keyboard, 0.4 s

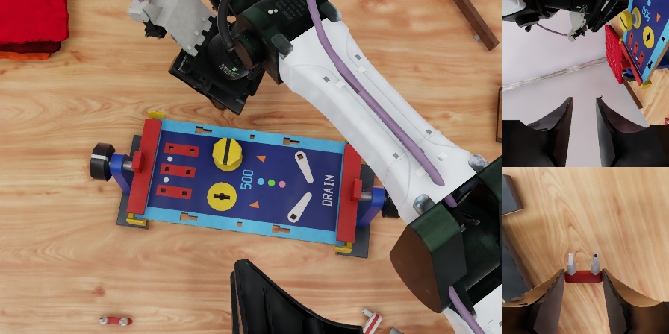R -40 684 280, -46 88 13, 38 6 92, 41. L -3 513 21, -9 24 97, -17 95 -25, 25. Camera 755, 0 97 24, 100 0 0

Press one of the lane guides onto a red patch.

R> a2 r43 s25 k2 e7 j1 x41 L> x1
